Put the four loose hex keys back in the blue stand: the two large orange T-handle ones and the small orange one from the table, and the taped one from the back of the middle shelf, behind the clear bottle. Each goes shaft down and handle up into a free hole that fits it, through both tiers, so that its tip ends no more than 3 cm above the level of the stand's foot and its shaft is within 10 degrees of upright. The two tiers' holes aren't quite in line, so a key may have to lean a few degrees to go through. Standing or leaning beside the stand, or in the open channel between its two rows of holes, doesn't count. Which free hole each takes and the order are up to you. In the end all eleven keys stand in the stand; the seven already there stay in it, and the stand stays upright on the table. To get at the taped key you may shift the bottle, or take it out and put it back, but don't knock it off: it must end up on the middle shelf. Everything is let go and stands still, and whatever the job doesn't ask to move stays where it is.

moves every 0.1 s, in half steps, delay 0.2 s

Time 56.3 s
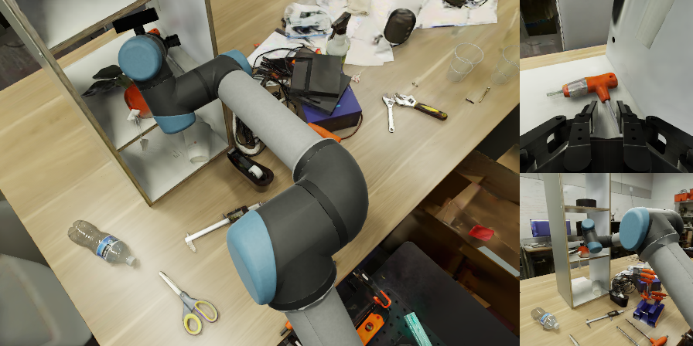C562 R433676439485564575595487530023

R496500487490480503500
R497500489490482503500
R498500488492484502500
R498500488492484502500
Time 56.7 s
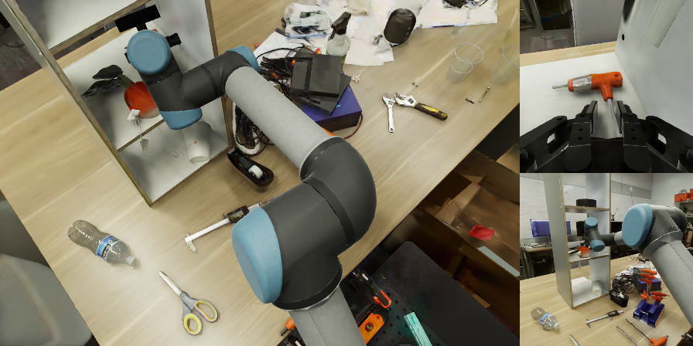C562 R432676438478567571592490538023

R499500490492486502500
R499500490492486502500
R499500490492488502500
R499500490492488502500
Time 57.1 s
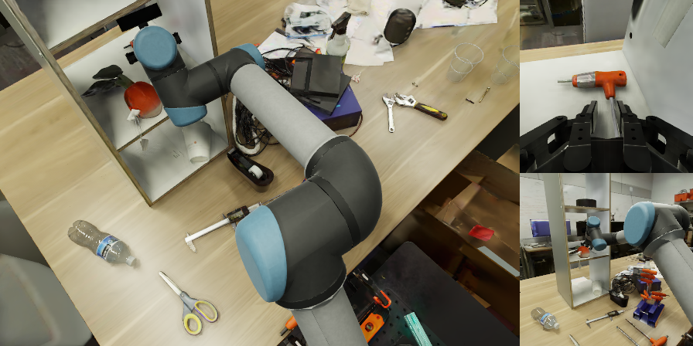C562 R432676437473569567589492544023

R499500490492486502500
R499500490493486504500
R499500490493486504500
R499500490493486504500
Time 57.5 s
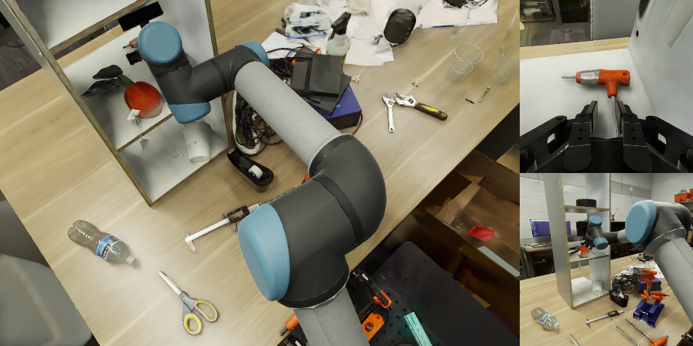C562 R431676436469570564587494549023

R500500492494490502500
R501500496496492501500
R503500497
R503500497
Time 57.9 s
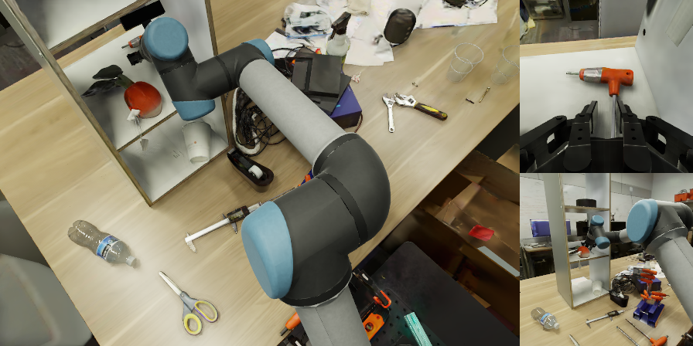C562 R430677435464572560584497554023

R503500497
R503500497
hold
hold
